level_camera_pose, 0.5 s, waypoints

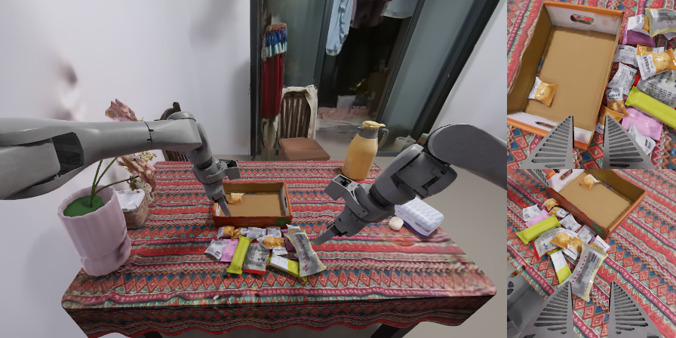R 219 525 403, -25 93 28, 74 0 67, 68. L -102 573 563, 20 97 16, 27 11 -96, 53. Base. Camera 677, 0 57 82, 100 0 0
R555631351475593528574500567068 L475643391520597516527511404053 B500500500

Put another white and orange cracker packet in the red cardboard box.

R555631351475593528574500567067 L474642378508599514481515403054
